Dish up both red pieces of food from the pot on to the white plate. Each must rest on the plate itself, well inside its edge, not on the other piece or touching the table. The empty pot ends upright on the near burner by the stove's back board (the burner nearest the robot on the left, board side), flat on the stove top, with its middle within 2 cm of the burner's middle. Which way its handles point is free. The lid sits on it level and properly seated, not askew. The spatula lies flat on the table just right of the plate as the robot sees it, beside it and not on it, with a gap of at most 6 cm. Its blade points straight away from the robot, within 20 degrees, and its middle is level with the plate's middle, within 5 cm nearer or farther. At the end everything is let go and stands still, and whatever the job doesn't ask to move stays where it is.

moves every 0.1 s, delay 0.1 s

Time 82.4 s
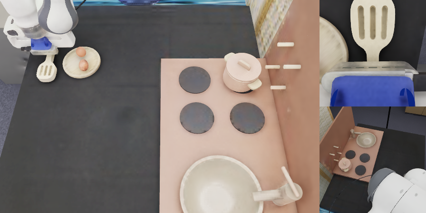C562 R400686402501600500400501501019e457543434

R497502498
hold
hold
R501498500
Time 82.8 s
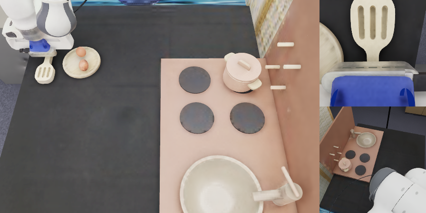C562 R399687401501600500400501502019e456544433

R501498501
R501498501
R501498501
R501498501
R501498501
R501498501
R501498501
R501498501
R501498501
R501498501
R501498501
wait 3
R501500501500500500522
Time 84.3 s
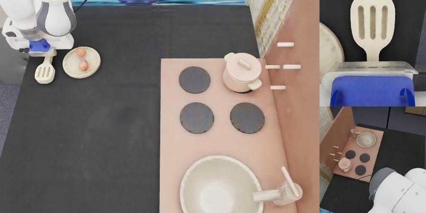C562 R400687401501600500400501502019e456544434

R500500500500500500522
R500482501500500500516
R500464502
R501446507
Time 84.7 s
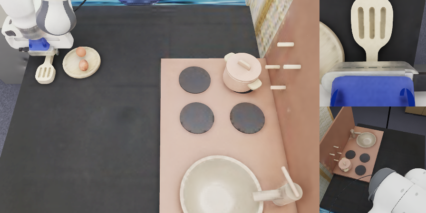C562 R398684401499600500400499501039e458541437

R505435511
R508429519
R511426526500501497500
R512447522500502497500
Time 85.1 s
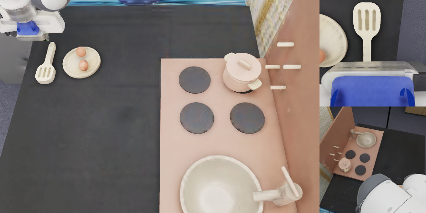C562 R396665405497600501400497500039e462532450

R513469514499502497500
R511487507499502497500
R506497503
hold
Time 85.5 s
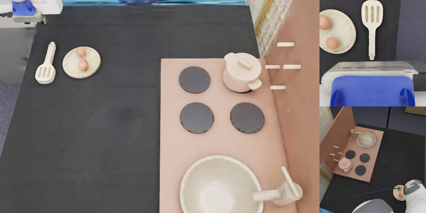C562 R400657409501600498400501501039e462526465

R499500499503501501500
R497499499
R496499499
R496499499
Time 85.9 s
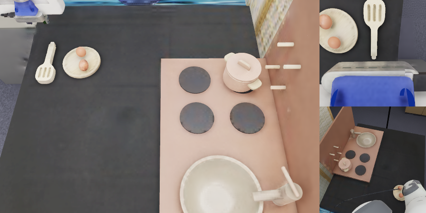C562 R401657409501600500400501502039e462526465

R496499499
R497500498
R498500499
hold
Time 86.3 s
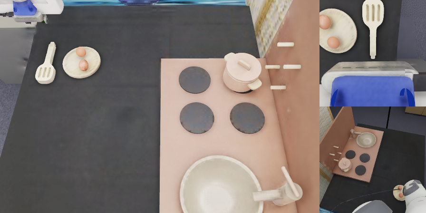C562 R400656409500600500400500502039e462526465

hold
hold
hold
hold
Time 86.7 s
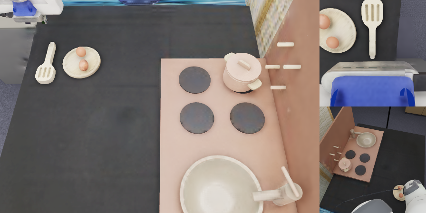C562 R400657409500600500400500502039e462526465

hold
hold
hold
hold
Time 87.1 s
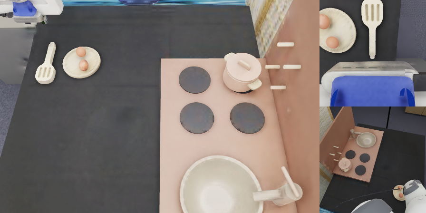C562 R400657409500600500400500502039e462526465

hold
hold
hold
hold
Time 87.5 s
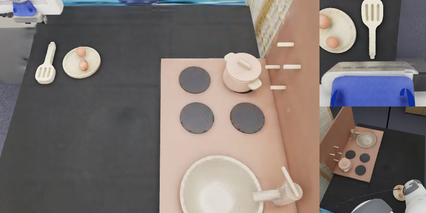C562 R400657409500600500400500502039e462526465

hold
hold
hold
hold
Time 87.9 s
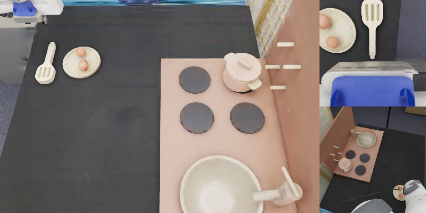C562 R400657409500600500400500502039e462526465

done
